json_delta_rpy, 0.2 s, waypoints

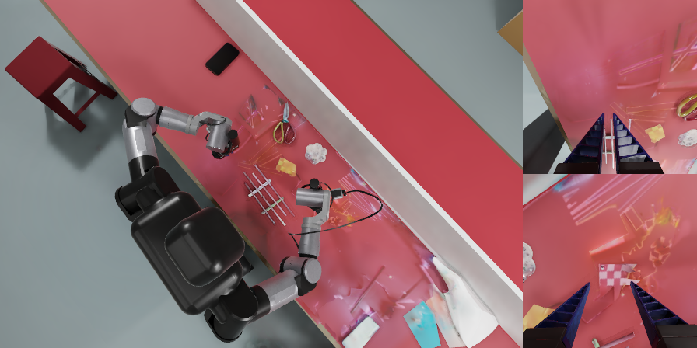R 476 -137 43, 28 -12 -95, -42 -91 0, 74. L 276 264 103, 0 0 -100, 100 -2 0, 17. Camera 211 -63 1498, 9 12 -99, 80 -60 0

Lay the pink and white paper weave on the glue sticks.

{"right": {"position": {"x": 1.0, "y": 0.3, "z": 1.0}, "rotation": {"roll": -0.3, "pitch": 0.0, "yaw": 0.0}}, "left": {"position": {"x": 1.2, "y": 6.4, "z": 0.9}, "rotation": {"roll": 0.4, "pitch": 0.0, "yaw": 0.7}, "grip": 0.18}}
